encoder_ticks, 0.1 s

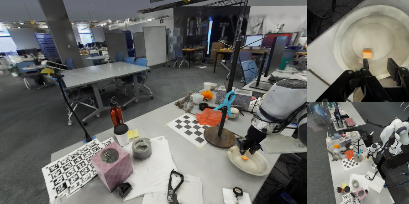R joints 0 24 -10 -143 -22 176 52, 488 -71 67, 14 -11 -98, 63 77 0, 38. Camera 428 477 542, 71 -54 -45, -63 -77 -7
2049,2321,1939,418,1803,4048,2644,38

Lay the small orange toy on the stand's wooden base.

2061,2382,1913,438,1801,4093,2672,32
